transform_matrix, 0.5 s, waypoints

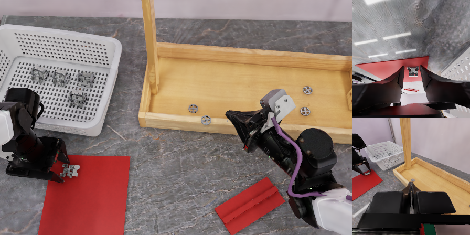R 353 -109 160, 74 68 -1, 68 -74 0, 0. L 270 285 16, -3 -1 -100, 99 -12 -3, 45. Camera -23 -3 841, 47 2 -88, 3 -100 0
right matrix: 0.009 0.676 0.737 0.353 0.009 -0.737 0.676 -0.109 1.000 0.001 -0.013 0.160; gripper: 0.000
left matrix: 0.118 0.993 -0.028 0.270 0.993 -0.118 -0.007 0.285 -0.011 -0.027 -1.000 0.016; gripper: 0.045

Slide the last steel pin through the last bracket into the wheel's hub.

right matrix: 0.006 0.677 0.736 0.353 0.005 -0.736 0.677 -0.109 1.000 0.000 -0.008 0.160
left matrix: 0.118 0.993 -0.014 0.273 0.993 -0.118 0.002 0.285 0.000 -0.014 -1.000 0.028; gripper: 0.046
